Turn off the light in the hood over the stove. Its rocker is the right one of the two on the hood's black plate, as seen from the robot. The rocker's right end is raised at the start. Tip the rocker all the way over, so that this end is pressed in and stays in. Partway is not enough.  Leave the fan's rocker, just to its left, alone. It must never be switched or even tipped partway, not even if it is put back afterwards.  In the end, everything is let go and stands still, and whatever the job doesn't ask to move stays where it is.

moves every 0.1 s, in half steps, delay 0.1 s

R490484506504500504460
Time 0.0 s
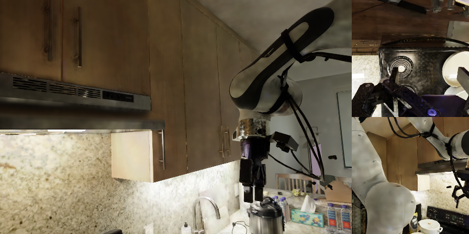C495 R550547398487598483443479420088e603446303

R480468512506500506460
R458430528514502514460
R436396542520502520460
R416364552526504526460
R404348556528504530460
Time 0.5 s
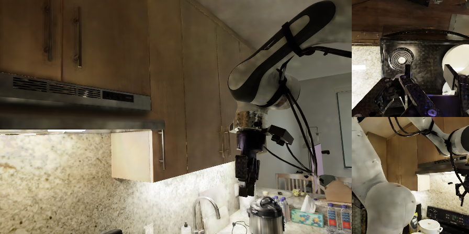C495 R545540402482598489445481419049e605446303

R398342558528504532460
R396344560528504532466
R396346562528506532477
R394350564528506532486
R392352566528504532500
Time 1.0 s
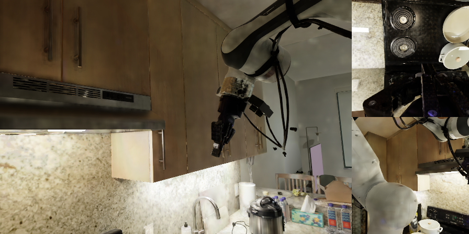C495 R527512413464593508447487417002e607447302

R390356568528504530500
R386360572526504530500
R382364576526504528500
R378370580526504528500
R374372584526504528500
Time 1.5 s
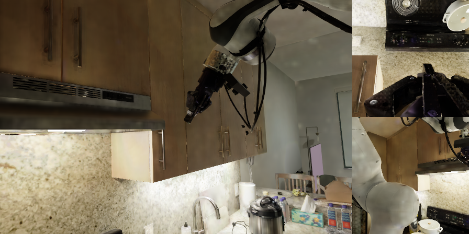C495 R507486425447580527447493415000e605446306

R370376586526504530500
R368380590526504530500
R364386592526504528500
R360392596528502528500
R368408592522500518500
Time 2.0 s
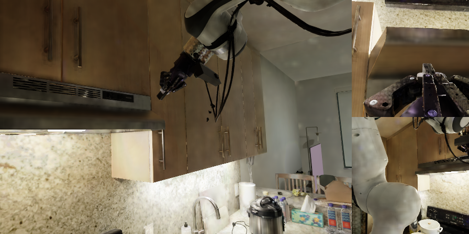C495 R484464438434563541446497416000e594443316

R378422588514500510500
R402438576508500504500
R422448566506500502500
R446464548
R462474532
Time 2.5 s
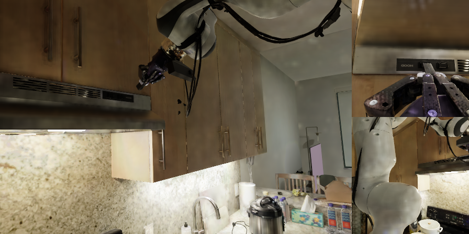C495 R466454450431555546445500417000e579442326

R478480518
R486484508
R492486504
R494488502
R494490502
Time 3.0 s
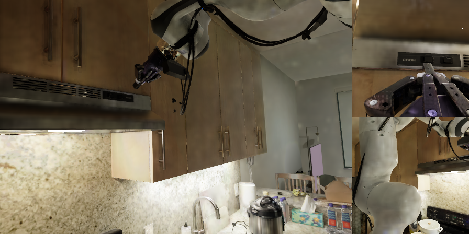C495 R463452453431555547444502417000e575443329

R494492502
R494492502
R496496502
R496498502
hold
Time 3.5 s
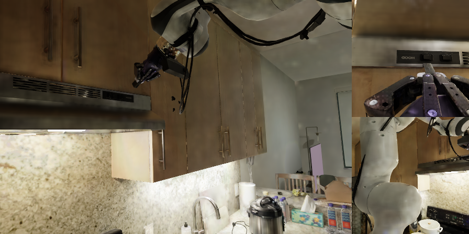C495 R462451453430555546445500416000e574443330

hold
hold
hold
hold
hold
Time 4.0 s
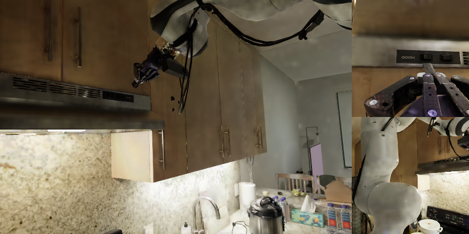C495 R462451453430555546445500416000e573443330

hold
R498506500
R494514502
R490520506
R488522506
R486524508
R486522510
R484520512502500502500
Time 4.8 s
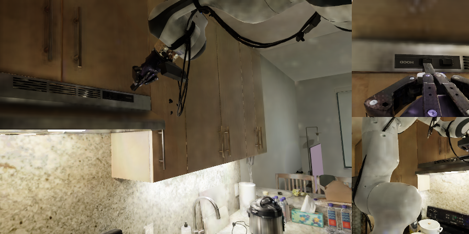C495 R460454454430556544446500416000e572443331

R486518514
R484516516
R482514518
R480512520504504504500
R482510520504504504500
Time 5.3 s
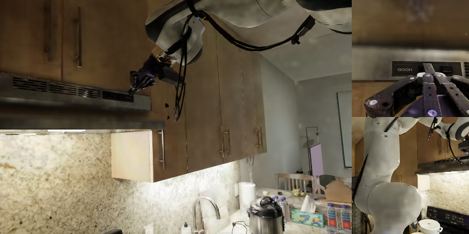C495 R458458455429556543447499415000e570444332

R480508520
R478504522
R476502522
R476502522
R478500522
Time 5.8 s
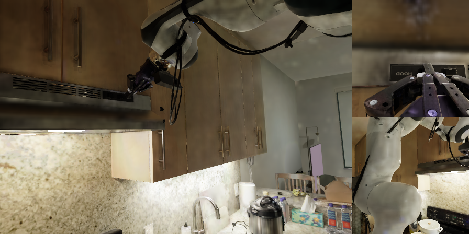C495 R454460457429556543447499415000e567445334

R480498522
R482496520
R484494520
R486494518
R486496518
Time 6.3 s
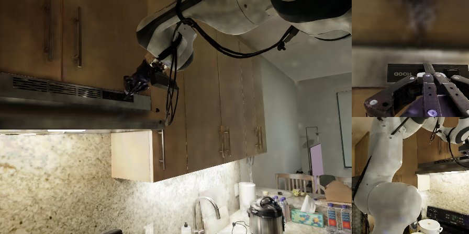C495 R451461458429556544447499415000e564446335

R486496518
R486496518
R482496518
R500500500500500500500
hold
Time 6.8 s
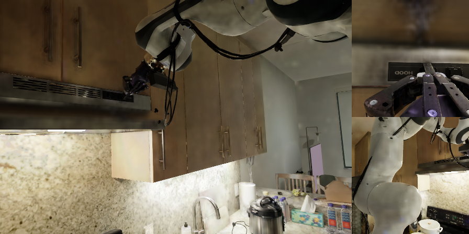C495 R451460459429555544447500415000e563446336

hold
hold
R528494478500500500540
R556488454500500500540
R578476436500500500540
R594468422500500498540
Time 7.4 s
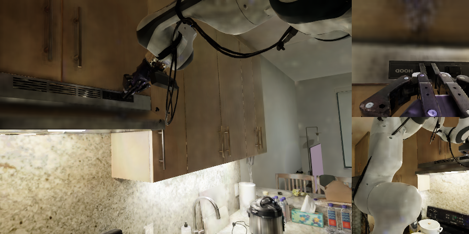C495 R453459458429555544447499415018e565446335

R588468422500500498540
R576476428498502498540
R550492444496502498540
R530508460496502498537
R516516472496502498527
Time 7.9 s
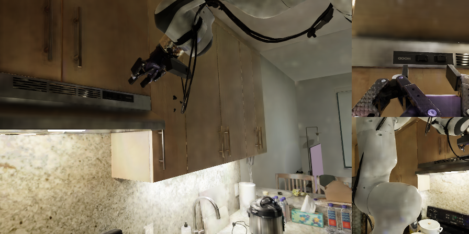C495 R464451450428554544448500415066e577442328

R510518480498504498517
R508516484498504498508
R510510484
R510506488
R510500492
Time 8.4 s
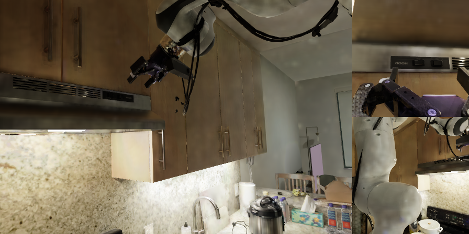C495 R465453447429556543448499415088e579442326

R508500498
R504500502
R502500506
R500500506
R498500506
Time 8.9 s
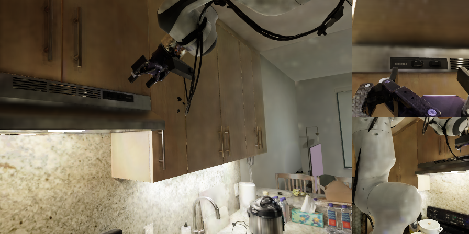C495 R466453446429555544447499415088e581442325

R498500506
R498500504
R498500504
R496500504
R496500504
R496500504
R498500504
R498498504
R498498504
R498498504
R498496502
R498496502
R498496502
hold
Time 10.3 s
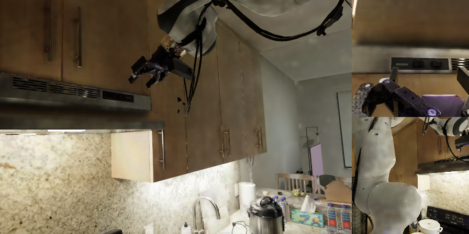C495 R466453447429555544447499415088e581442325

hold
hold
hold
hold
hold
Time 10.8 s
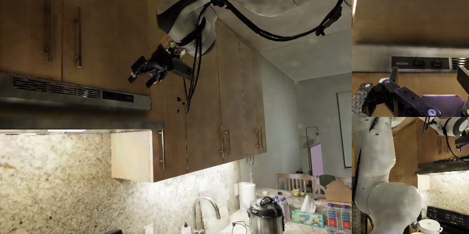C495 R466453447429555544447500415088e580442326

hold
hold
hold
hold
hold
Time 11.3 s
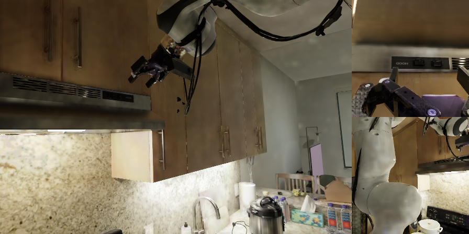C495 R466453447429555544447500415088e580442326

done
